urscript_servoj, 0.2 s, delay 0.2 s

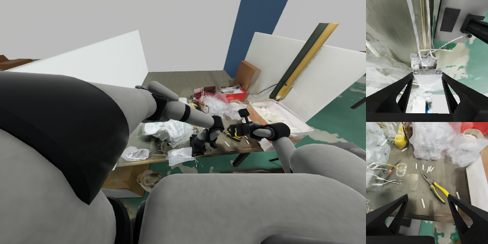R joints 21 37 17 -144 40 69 1, 477 -253 146, 68 15 -72, 21 -98 0, 89. L joints -67 -2 -99 -79 56 77 -12, 367 12 75, -4 33 -94, -100 -9 1, 62. Torso joints 680. Base. Camera 66 62 629, 70 1 -72, 0 -100 -1
servoj([0.3627, 0.6541, 0.3047, -2.5084, 0.6902, 1.2037, 0.0117]) # right
rq_move(2) # right
servoj([-1.1704, -0.0305, -1.7216, -1.3818, 0.9729, 1.3468, -0.2106]) # left
rq_move(78) # left
set_torso([0.680])
set_base([0.000, 0.000, 0.0000])

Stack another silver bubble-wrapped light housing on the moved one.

servoj([-1.1738, -0.0285, -1.7232, -1.3839, 0.9729, 1.3535, -0.2106]) # left
rq_move(193) # left
